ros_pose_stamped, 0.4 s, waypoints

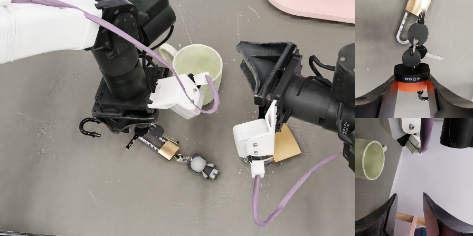R 279 -70 191, 41 88 -22, 11 20 97, 39. L 233 115 77, -11 -19 -98, -99 13 9, 43. Camera -114 -10 728, 48 5 -88, 8 -100 -1
right_pose: {position: {x: 0.2790, y: -0.0698, z: 0.1914}, orientation: {x: 0.173, y: 0.763, z: 0.609, w: 0.130}}
right_gripper: {position: 0.0390}
left_pose: {position: {x: 0.2333, y: 0.1150, z: 0.0766}, orientation: {x: 0.660, y: -0.743, z: 0.034, w: 0.105}}
left_gripper: {position: 0.0427}

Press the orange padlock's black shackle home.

right_pose: {position: {x: 0.2788, y: -0.0696, z: 0.1916}, orientation: {x: 0.174, y: 0.762, z: 0.610, w: 0.133}}
right_gripper: {position: 0.0391}
left_pose: {position: {x: 0.2420, y: 0.1307, z: 0.1166}, orientation: {x: 0.930, y: -0.361, z: -0.011, w: 0.074}}
left_gripper: {position: 0.0000}
